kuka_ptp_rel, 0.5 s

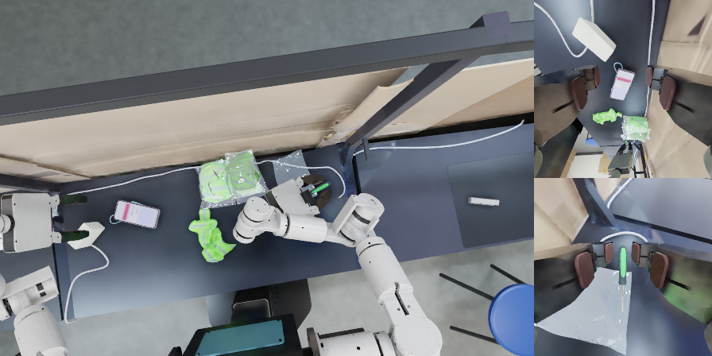R joints -43 95 28 -87 -2 141 115, 437 -342 42, 23 -67 -70, -95 -30 -2, 45. L joints -137 -57 103 -106 -69 133 -126, 466 493 184, -1 -21 -98, 99 -12 2, 102. Camera 398 -116 1446, 7 -2 -100, -17 -99 0

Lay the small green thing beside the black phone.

R: PTP_REL {A1 -0.51, A2 0.02, A3 -0.14, A4 0.61, A5 -0.27, A6 -0.80, A7 0.25}
R: GRIP(47.3)
L: GRIP(101.4)
